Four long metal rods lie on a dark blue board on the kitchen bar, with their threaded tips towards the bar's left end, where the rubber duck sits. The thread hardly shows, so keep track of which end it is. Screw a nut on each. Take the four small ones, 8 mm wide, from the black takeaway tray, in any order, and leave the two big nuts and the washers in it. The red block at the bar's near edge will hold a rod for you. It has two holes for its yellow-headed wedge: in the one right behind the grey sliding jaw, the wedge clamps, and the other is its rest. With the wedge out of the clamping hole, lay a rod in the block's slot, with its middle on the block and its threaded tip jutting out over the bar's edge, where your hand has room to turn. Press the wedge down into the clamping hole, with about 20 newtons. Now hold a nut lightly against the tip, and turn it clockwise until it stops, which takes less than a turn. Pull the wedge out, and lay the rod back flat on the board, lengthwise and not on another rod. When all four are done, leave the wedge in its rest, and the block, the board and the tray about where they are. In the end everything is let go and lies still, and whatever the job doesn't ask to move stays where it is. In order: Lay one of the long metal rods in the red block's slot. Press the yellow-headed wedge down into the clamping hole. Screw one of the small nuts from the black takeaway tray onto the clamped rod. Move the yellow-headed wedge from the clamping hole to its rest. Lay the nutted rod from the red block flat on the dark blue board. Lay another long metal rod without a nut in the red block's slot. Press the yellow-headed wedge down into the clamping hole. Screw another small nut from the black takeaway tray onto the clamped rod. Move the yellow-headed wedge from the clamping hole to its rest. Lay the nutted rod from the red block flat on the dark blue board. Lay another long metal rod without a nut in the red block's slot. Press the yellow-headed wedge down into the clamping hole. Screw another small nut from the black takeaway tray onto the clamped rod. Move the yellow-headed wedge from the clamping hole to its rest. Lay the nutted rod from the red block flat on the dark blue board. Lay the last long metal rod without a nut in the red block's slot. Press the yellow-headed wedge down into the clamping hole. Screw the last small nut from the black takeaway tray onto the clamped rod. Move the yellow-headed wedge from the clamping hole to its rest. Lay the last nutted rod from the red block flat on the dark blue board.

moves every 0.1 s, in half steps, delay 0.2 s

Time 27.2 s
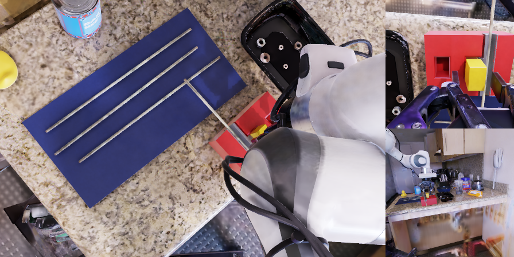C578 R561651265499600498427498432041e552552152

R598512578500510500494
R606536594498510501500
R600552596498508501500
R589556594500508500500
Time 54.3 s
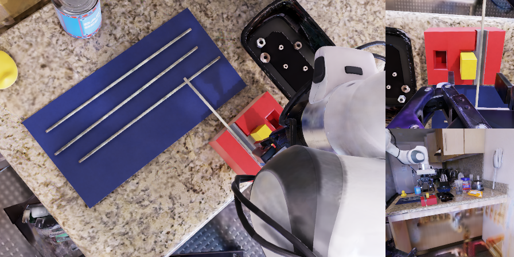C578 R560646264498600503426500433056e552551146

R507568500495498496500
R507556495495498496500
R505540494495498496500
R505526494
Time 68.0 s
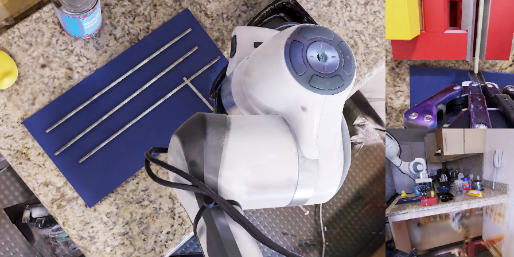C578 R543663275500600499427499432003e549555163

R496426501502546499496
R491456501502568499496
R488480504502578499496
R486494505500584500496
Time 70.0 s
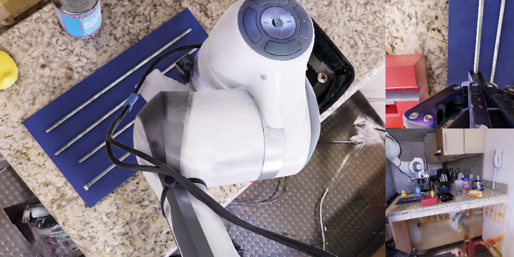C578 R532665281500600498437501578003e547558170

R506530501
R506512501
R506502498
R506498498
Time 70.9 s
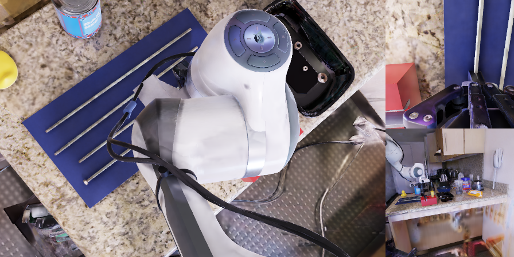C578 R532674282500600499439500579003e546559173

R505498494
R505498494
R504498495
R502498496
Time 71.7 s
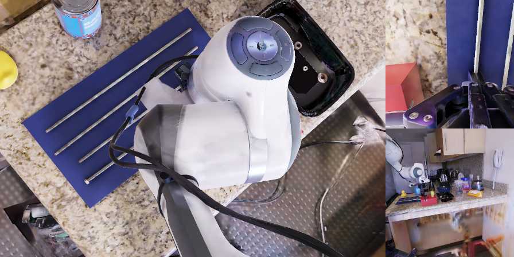C578 R533674281500600501440500580003e546559172

R498498501500498500522
R498498501500498500522
R498498501500498500520
R498498501498500501512
hold
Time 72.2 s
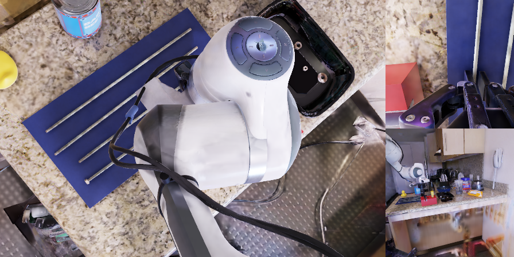C578 R533674281500600501440500580017e546559172

hold
hold
hold
hold
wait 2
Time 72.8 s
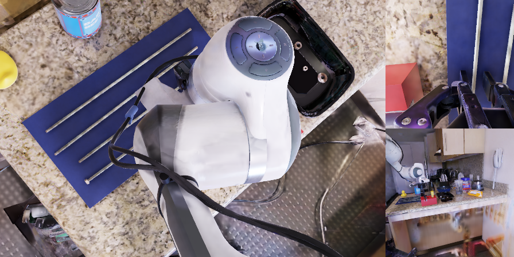C578 R533674281500600500440500580025e546559172

hold
R499484506
R497468507
R489470527500498500500
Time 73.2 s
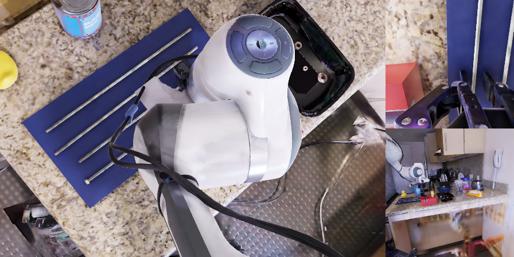C578 R533673281500600500440500580025e546559172

R484478540
R480490545
R481504540
R483520536498496501500
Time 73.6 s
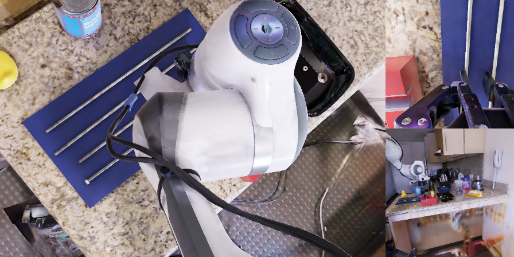C578 R533668284500600500440500580025e546559173

R486528532
R486528529
R485526527
R486522522
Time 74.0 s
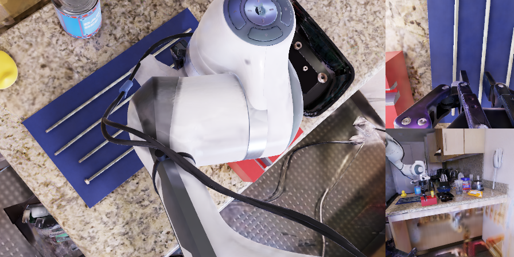C578 R531669288500600500439500579025e546561176

R488522518
R489524512
R491526511
R491524511
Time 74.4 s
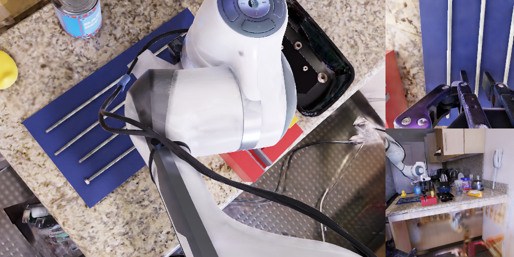C578 R531671290500600500439501579025e545562178

R491520511
R491514511
R490512514
R490510514
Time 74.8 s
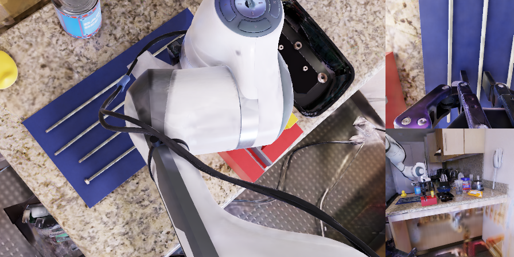C578 R531673289500600498439502579025e545563179

R490510514
R491510511
R493508507
R496506505
R497502502
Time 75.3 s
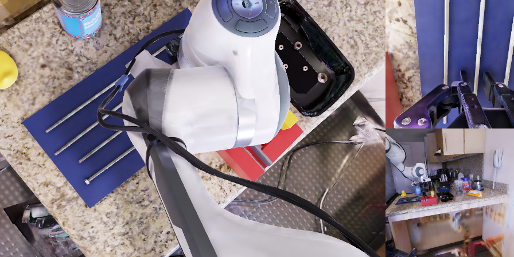C578 R530674290500600499438501579025e545563180

hold
hold
hold
hold
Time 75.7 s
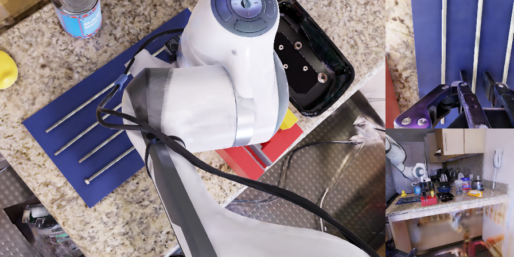C578 R530674291500600500438500578025e545563180

hold
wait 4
R502502499500500500475
R502502499500500500475
R501502497500500500477
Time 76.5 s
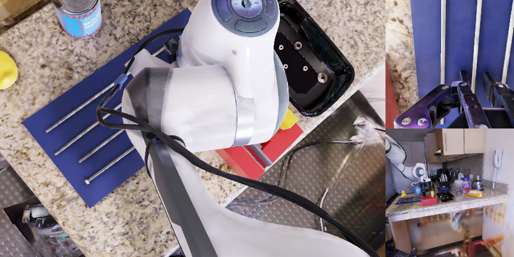C578 R529674291500600500438500579024e545563181

R502504496499500498486
R504502495499500498495
R504502495
R504502495
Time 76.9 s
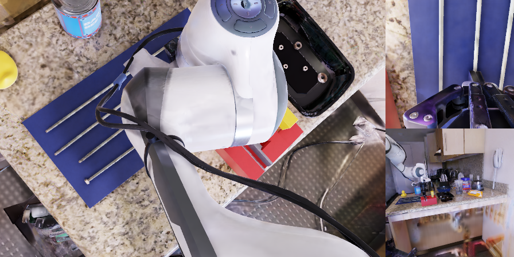C578 R529674291499600500438499578003e545563181

R504502495
R504502495
R504502495
R504502495
R504502495
R504490495
R504478495
R504436495
R505392497
R508360497502486499497
R511342495504472499497
R520380486504450499497
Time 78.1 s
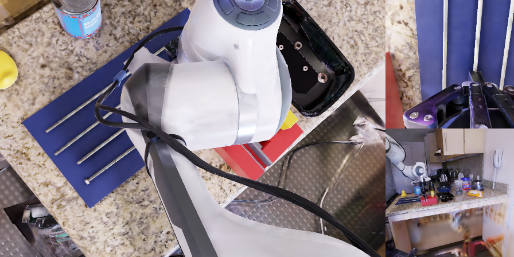C578 R529670290500600498437501578002e545563179

R527424479504434499497
R529462475504424499497
R530484470503420501497
R529488468503418501497
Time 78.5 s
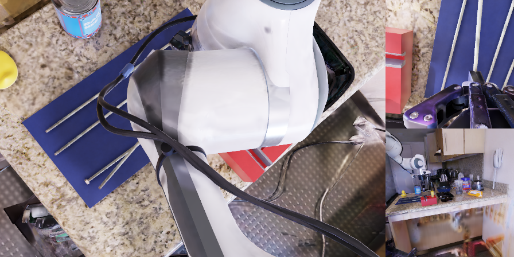C578 R531655288500600499420500560002e546559173

R524484469506416501497
R523480470507416503497
R521478471509414503497
R521478471509414503497
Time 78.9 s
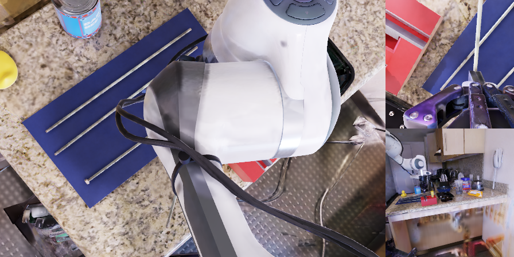C578 R536658284500600496402501522002e547558171

R521480471509416503497
R518480470509416503497
R519480472508416504497
R518480473508416504497
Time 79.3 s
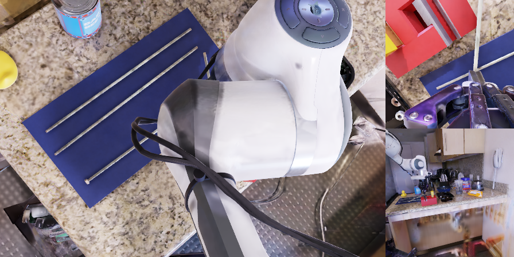C578 R540659279501600496402500478002e548557167

R519480475508416504497
R510478483511440505497
R503476493511466505497
R497474499511484505497
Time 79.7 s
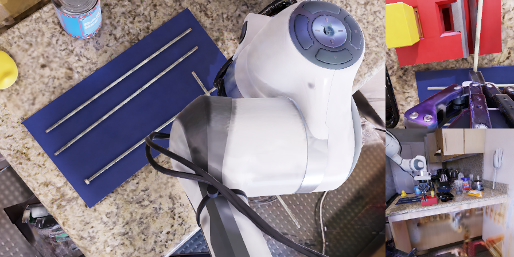C578 R544660274501600495420498440002e549555164

R493472505509492503497
R493472507509496503497
R494472509509498503497
R495476506509500503497
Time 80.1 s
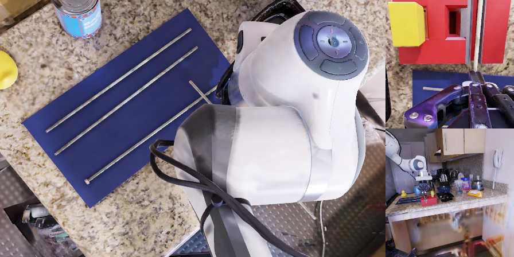C578 R545660273501600495427498432002e549555162

R497484502507500503497
R497492499
hold
hold
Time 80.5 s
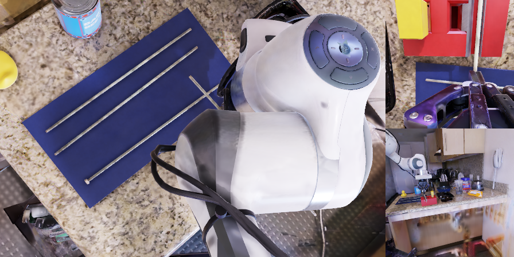C578 R544656274500600500427500432002e549554160

R499504503
R501504504
R501502504
R501502504
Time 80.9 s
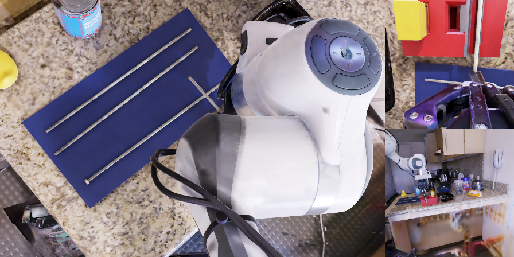C578 R544656273500600500427500432002e550554159

R501502504
R501502504
R499502503
R499502503
R501518504e501504512
R499544506e502506520
R498556504e503508525
R500548500e504506519
R501528497
R502508499
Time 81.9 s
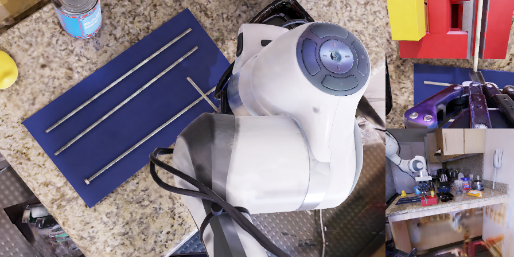C578 R544661274500600500427500432002e550554161

hold
hold
hold
hold
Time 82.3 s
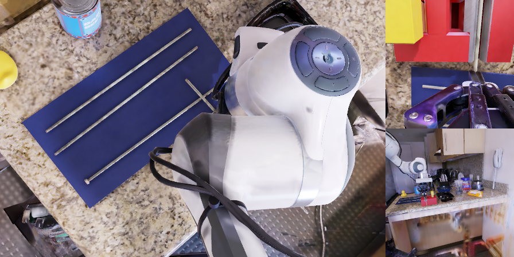C578 R544664274499600500427499432003e550555163

hold
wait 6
R502500496499502498522
R502500496499502498522
R502500496499502498521
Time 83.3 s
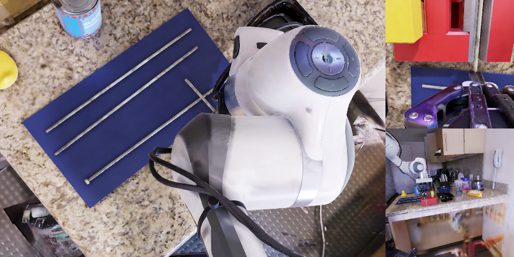C578 R544664274499600500427499432003e550555163

R502498499500502500513
hold
hold
hold
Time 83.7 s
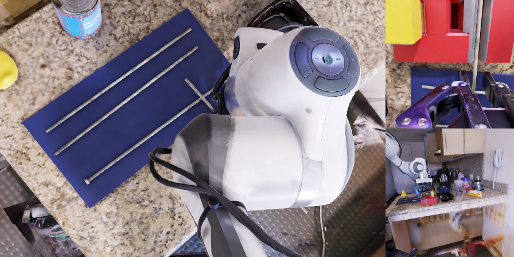C578 R544664274499600500427499432025e550555163

hold
hold
hold
hold
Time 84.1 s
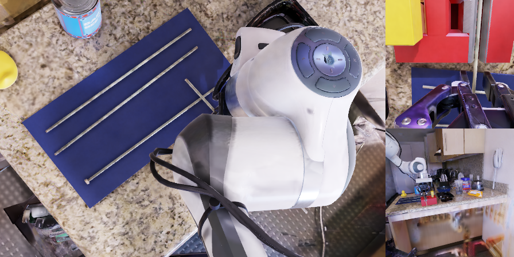C578 R544664274499600500427499432025e550555162

hold
R499468498
R499434498
R506394498
R512364499
R542380498499498498523
R573410496498498501523
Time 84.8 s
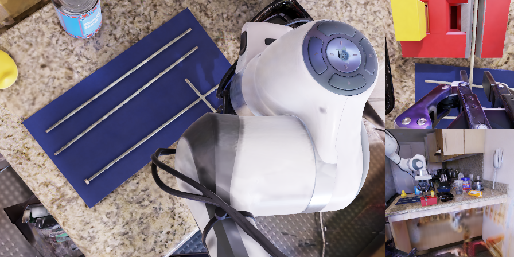C578 R544655274500600500426500432025e550554159

R600454494497496499521
R618484494496496501512
R610502497496494501500
R597510499497494502500
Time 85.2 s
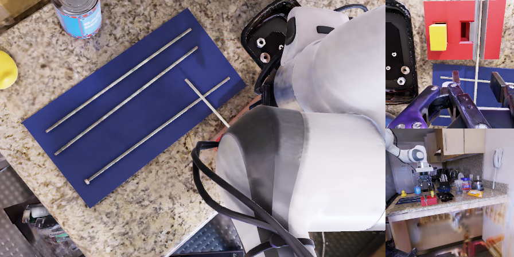C578 R554641272500600502425501434046e550552153

R562524501497494502500
R534538503497494502500
R510550508497492502500
R502556513498492501500
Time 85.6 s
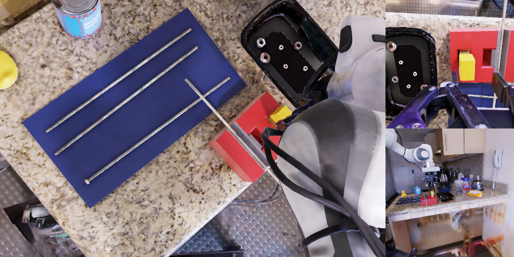C578 R568642271500600501425501434048e552552153

R502558513500494500500
R500558514500494500500
R502542513501494502500
R500526514501494502500
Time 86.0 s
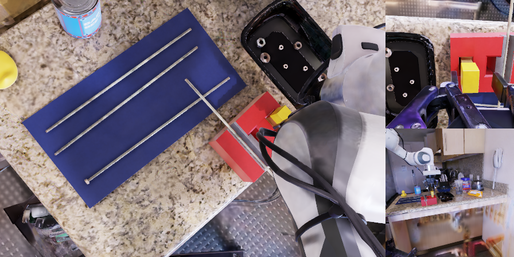C578 R569649270500600499425500434048e553553155

R500514514501494502500
R500508514501494502500
R500506514501494502500
R500506514501494502500
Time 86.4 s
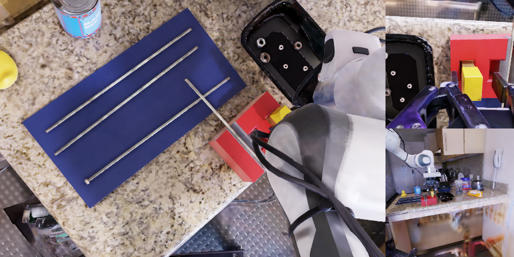C578 R569652270500600499425500434048e553553156

R499506513
R500506510
R498504508
R500500507
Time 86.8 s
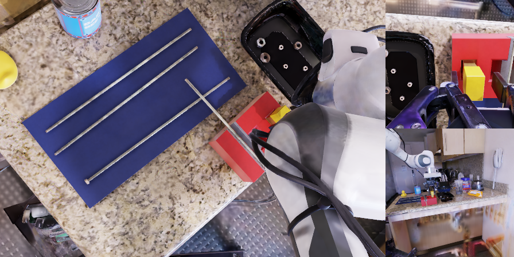C578 R569653271500600500426500432048e553553157

R499496506
R498496504
R497498499
R496498498
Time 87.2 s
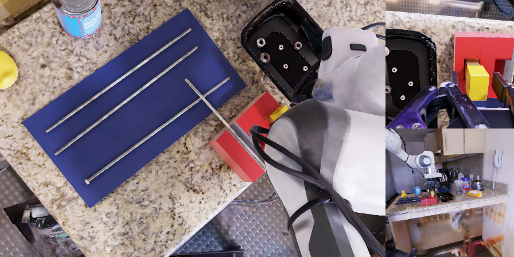C578 R570653272500600500427500432048e553553158

R498500497
R498500497
R498500497
R499500496
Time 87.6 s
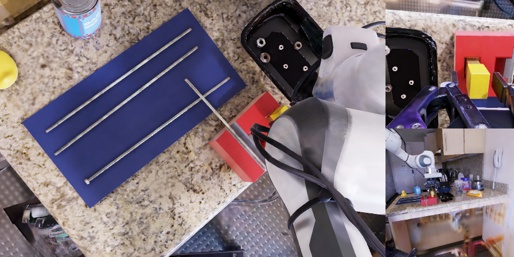C578 R569653273500600500427500432048e553554158

R499500496
R499500496
hold
hold
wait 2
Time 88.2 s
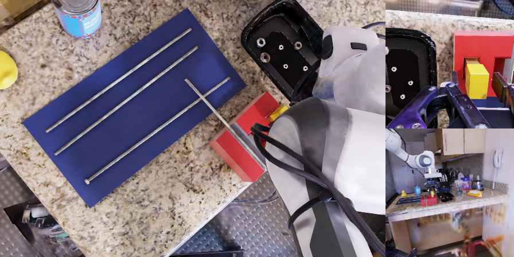C578 R569653272499600500427499432048e553554158

hold
R500498500500500500460
R500498500500500500460
R500498500500500500460
R500498500500500500463
R500498500500500500472
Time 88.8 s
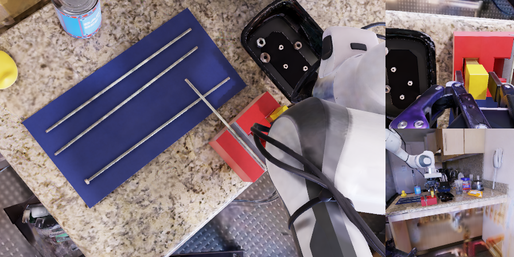C578 R569653272499600500427499432032e553554158

R500498500500500500477
R500498500500500500477
R500498500500500500477
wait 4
R500480500
R500460500
R501448502
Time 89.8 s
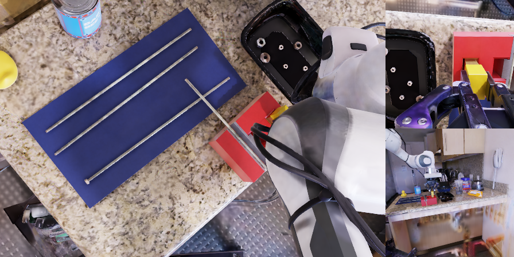C578 R569653272499600499427499432023e553554158

R501440502
R502444499
R501450497
R487468485
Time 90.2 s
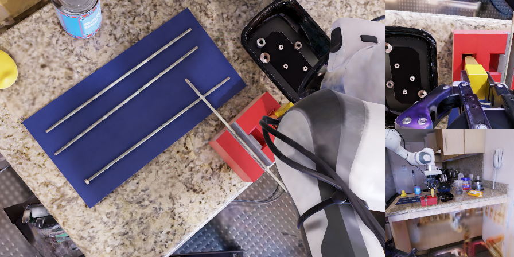C578 R569647272499600499427498432023e553553157

R472484471
R458500456
R446512443
R458512449
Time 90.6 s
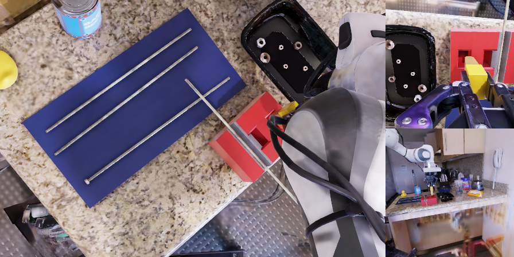C578 R567642271499600499427498431023e553553155

R473508465503506498490
R489502481505506497490
R496502491507506495490
R498502497507506495490
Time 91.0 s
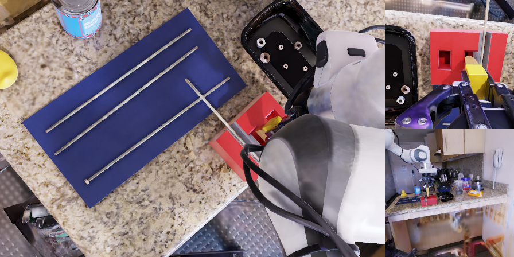C578 R562644265498600497428497430023e551552150

R498502497505506497490
R498502497505504497490
hold
R503500498
